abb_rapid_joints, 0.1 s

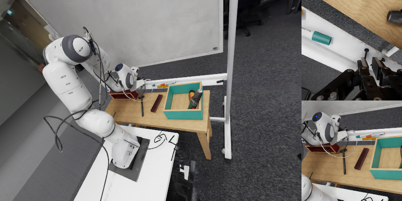R joints -8 16 12 -150 -9 189 -20, 512 65 46, 37 9 -93, -50 86 -11, 16. Camera -149 -564 700, 51 51 -69, 30 -86 -41
MoveAbsJ [-8.0,16.2,12.0,-150.4,-8.8,189.3,-19.9], vmax, fine, tool0;
g_MoveTo 15.6;

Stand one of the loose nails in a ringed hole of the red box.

MoveAbsJ [-9.3,17.6,12.9,-149.4,-9.4,189.9,-20.2], vmax, fine, tool0;
g_MoveTo 15.5;
